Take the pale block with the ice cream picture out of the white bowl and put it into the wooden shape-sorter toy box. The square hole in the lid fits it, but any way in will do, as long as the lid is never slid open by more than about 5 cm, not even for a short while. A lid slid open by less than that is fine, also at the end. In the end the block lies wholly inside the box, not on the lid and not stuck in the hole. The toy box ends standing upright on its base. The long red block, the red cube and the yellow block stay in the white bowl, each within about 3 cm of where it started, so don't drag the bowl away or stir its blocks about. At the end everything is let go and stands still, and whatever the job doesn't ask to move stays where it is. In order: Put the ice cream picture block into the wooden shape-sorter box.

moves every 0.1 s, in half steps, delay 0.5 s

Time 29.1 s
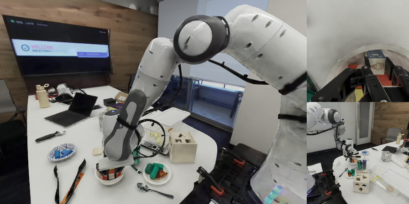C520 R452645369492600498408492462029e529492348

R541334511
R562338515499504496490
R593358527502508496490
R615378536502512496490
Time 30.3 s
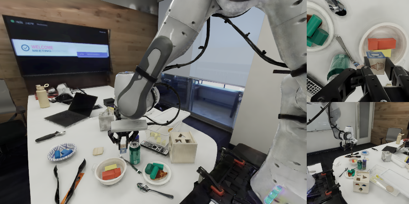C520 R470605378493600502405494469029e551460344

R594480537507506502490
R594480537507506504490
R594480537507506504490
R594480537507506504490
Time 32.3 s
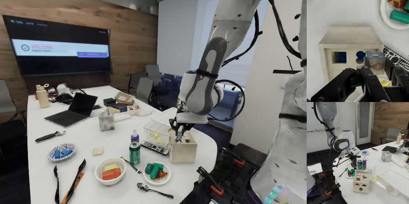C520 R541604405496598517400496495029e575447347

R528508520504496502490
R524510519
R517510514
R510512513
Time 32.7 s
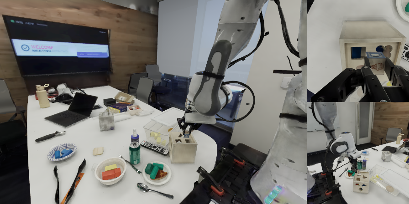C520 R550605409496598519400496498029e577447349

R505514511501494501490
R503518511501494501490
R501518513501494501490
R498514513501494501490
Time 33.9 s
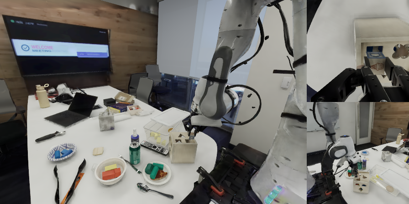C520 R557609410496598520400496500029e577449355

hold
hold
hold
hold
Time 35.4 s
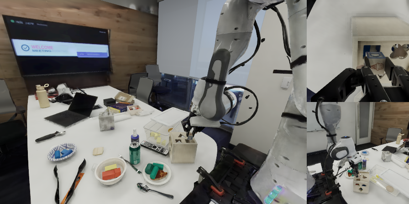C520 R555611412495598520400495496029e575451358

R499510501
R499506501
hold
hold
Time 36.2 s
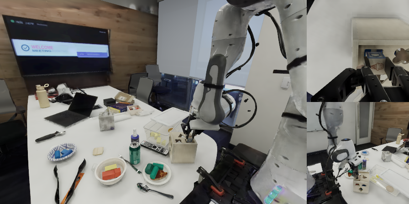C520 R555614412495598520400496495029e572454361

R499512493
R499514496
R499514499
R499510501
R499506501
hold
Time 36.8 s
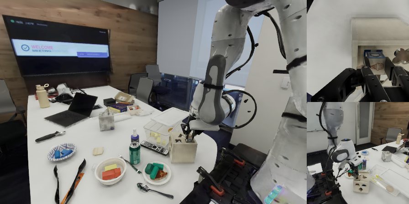C520 R555615411495598520400495496029e572455361

hold
hold
hold
R500498500500500500540
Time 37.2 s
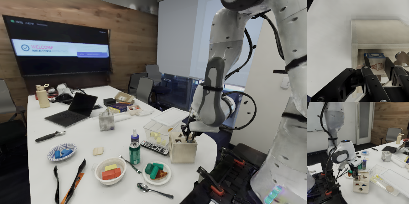C520 R555617411495598520400495496029e571456362

R500498500500500500540
R500488500500500500540
R500480500500500500540
R500454500500500500540
R501430499500500500531
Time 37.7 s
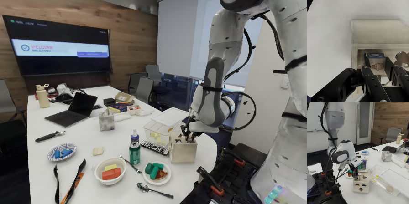C520 R555617411495598520400495496029e570456363

R504406496499500499522
R507388487499500499512
R509390478
R506400469
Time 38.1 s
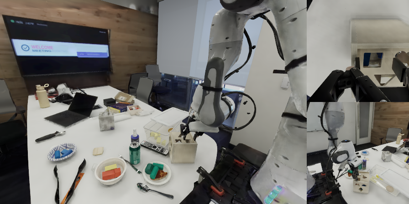C520 R554616412494598521400495496067e571455361

R502428462493496501500
R499450459491496503500
R501474460491498503500
R502486465491500503500
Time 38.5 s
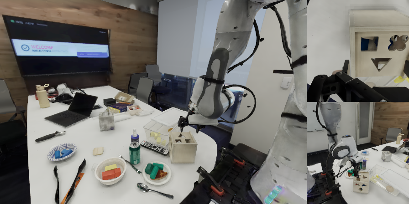C520 R554606416495597523400495498088e576449355

R502494470492500500500
R501498475492500500500
R499498476493500501500
R499498479494500500500
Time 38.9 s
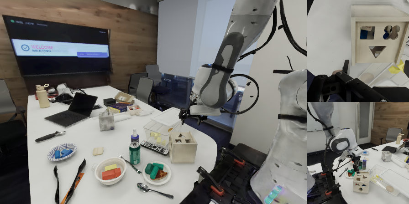C520 R554595415495597524400496496088e585443344

R498496480
R499496484
R500496492
hold
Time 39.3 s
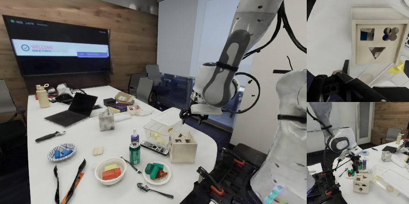C520 R555595414495597523400496497088e587442343

hold
hold
hold
hold
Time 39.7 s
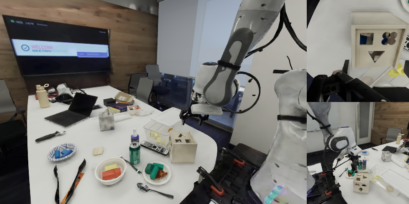C520 R555594411495598521400495497088e589442342

R500502503
R500502503
R501502504
R501502504
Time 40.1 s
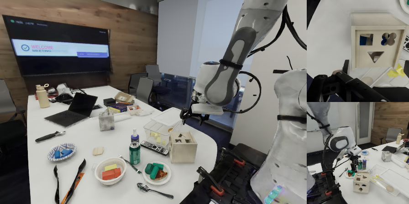C520 R555594411494598520400495497088e591441342

R501502504
R501502504
R501502504
R501502504
R501502504
R501502504
R498500504
R498500504
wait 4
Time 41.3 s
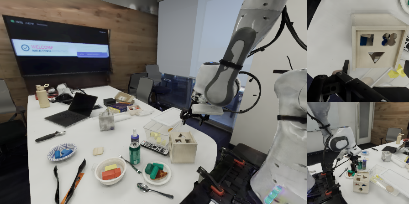C520 R555594411495598520400496497088e590441342

hold
hold
hold
hold
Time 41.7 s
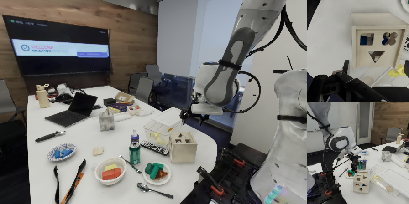C520 R555594411495598521400496497088e590442342

hold
hold
hold
hold
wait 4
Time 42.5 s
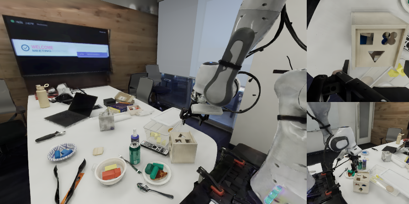C520 R555594412495598521400496497088e590442342

done
